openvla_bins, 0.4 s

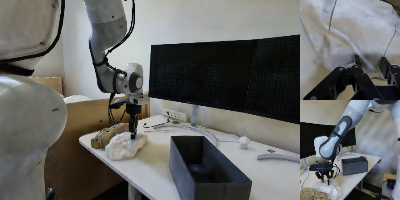R -82 175 817, -3 98 19, 7 -19 98, 36. Camera 403, 3 -98 -19

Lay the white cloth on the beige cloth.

128 128 128 128 128 128 105
